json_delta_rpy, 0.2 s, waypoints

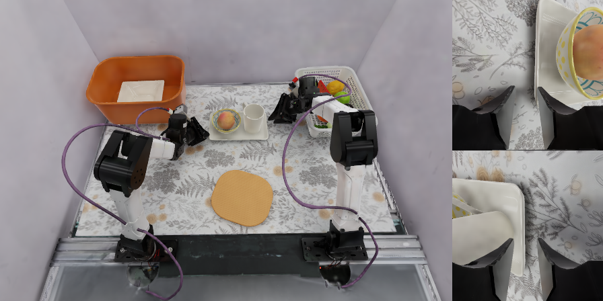R 515 -161 45, 43 56 -71, 0 -78 -62, 28. L 451 135 28, 77 -35 -54, 3 -82 58, 28. Camera -128 24 852, 52 2 -86, 0 -100 -2

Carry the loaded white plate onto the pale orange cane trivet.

{"right": {"position": {"x": 0.3, "y": 12.3, "z": -14.5}, "rotation": {"roll": -0.5, "pitch": 0.9, "yaw": -0.5}, "grip": 0.25}, "left": {"position": {"x": 19.4, "y": -9.8, "z": 3.8}, "rotation": {"roll": -0.9, "pitch": -2.1, "yaw": 0.4}, "grip": 0.26}}
